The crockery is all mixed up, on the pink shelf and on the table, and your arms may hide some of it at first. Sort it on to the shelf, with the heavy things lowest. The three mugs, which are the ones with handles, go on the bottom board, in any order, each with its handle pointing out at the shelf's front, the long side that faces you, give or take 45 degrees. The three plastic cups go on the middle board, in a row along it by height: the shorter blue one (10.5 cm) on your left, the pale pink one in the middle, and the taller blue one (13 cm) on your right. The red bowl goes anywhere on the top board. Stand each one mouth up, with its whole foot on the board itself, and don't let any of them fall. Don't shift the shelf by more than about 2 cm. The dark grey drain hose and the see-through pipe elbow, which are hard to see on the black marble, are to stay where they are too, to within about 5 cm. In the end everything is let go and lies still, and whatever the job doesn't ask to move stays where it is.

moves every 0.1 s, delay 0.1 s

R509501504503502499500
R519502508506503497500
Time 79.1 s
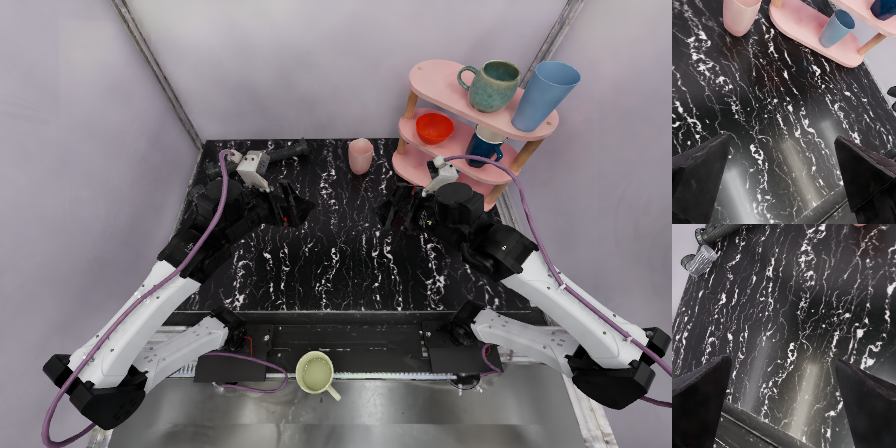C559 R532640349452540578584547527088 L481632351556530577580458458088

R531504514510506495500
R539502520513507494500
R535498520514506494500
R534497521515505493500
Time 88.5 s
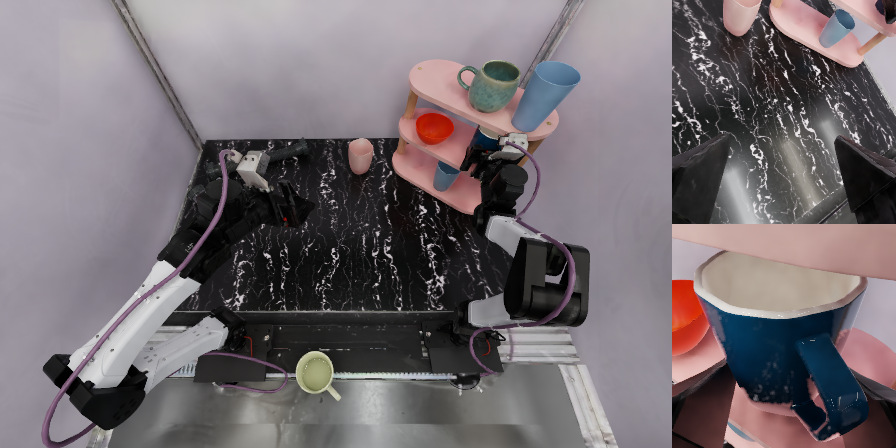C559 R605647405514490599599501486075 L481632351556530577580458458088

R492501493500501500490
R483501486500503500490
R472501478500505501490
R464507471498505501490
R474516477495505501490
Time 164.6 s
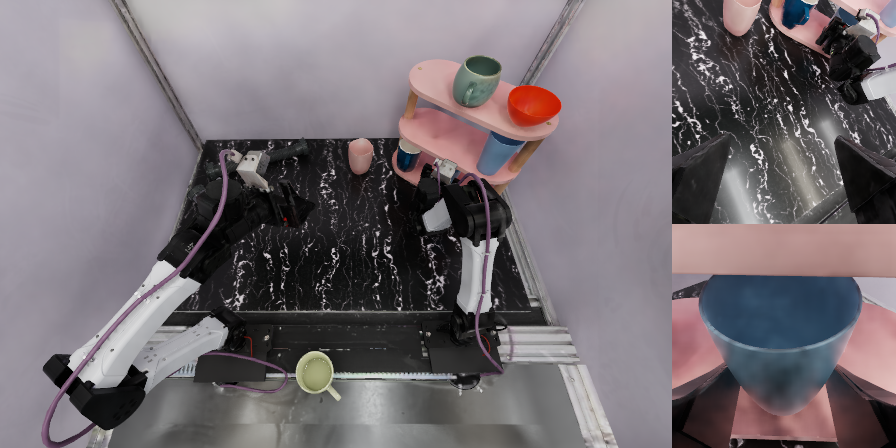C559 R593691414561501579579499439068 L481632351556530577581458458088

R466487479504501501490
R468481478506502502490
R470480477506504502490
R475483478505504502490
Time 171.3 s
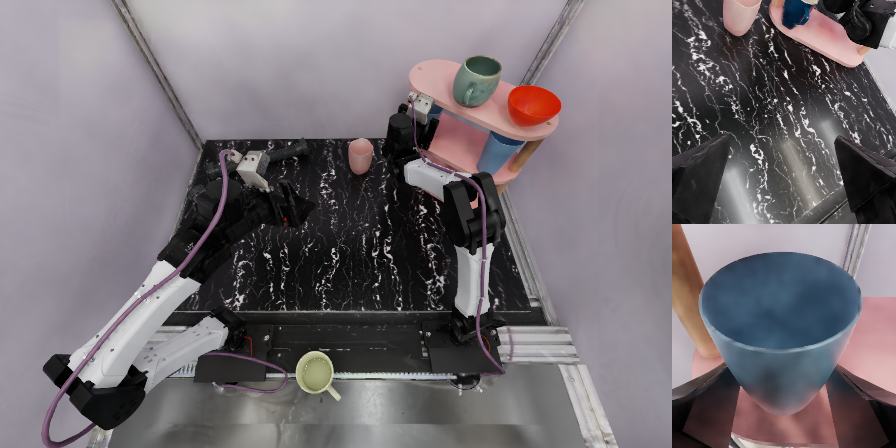C559 R571651436561500579579502439068 L481632351556530577581458458088

R500502499
R500502499
R500502499
R500502500
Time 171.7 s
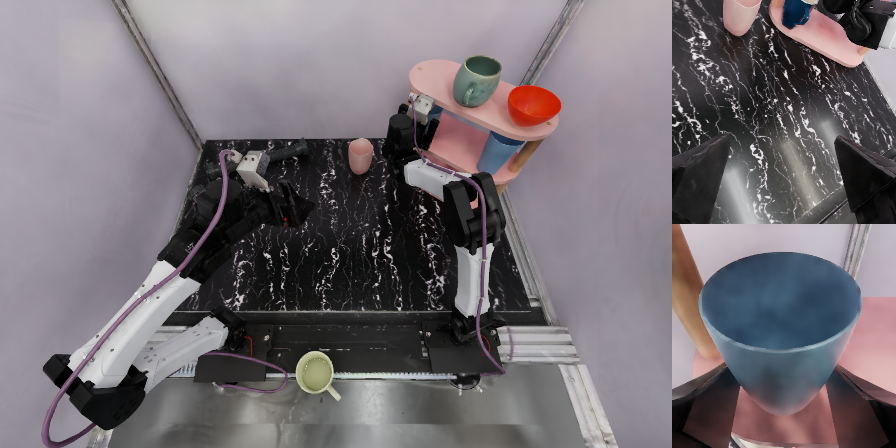C559 R571651436561499579579502439068 L481632351556530577581458458088

R500502500
R500502500
R500502500
R500502500
R500502500499500499518
R500502500499500499518
R500502500499500499517
hold
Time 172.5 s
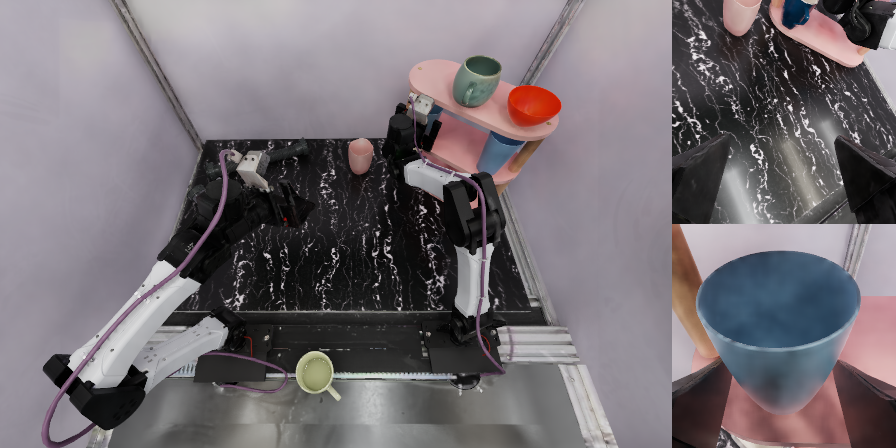C559 R571652436561499579579502439084 L481632351556530577581458458088

hold
hold
hold
R494497493
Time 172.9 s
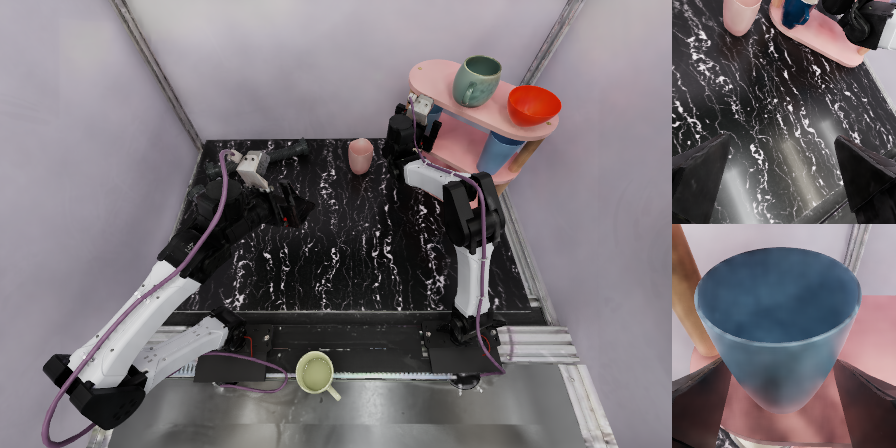C559 R571652436561500579579501439085 L481632351556530577581458458088

R488495487
R481491479
R477482473
R472475464502496502500
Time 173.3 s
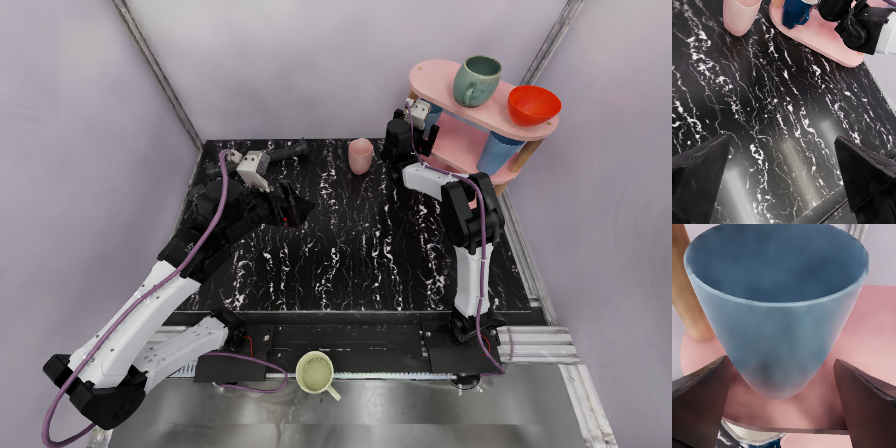C559 R569656433561502579579497439085 L481632351556530577581458458088

R473469457501493503500
R477473453497488503500
R480477453496483504500
R480486456493479503500
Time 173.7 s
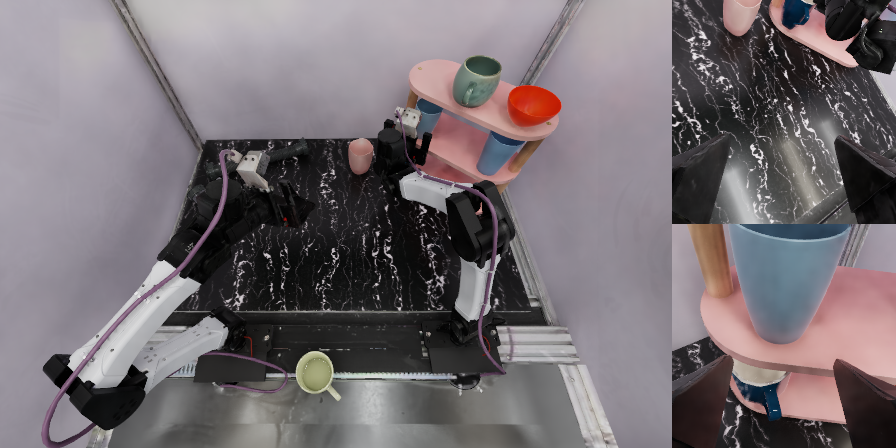C559 R562654421555505584584492446085 L481632351556530577581458458088

R479494458491476502500
R475498460490475502500
R472501458490473502500
R476498469494480503500
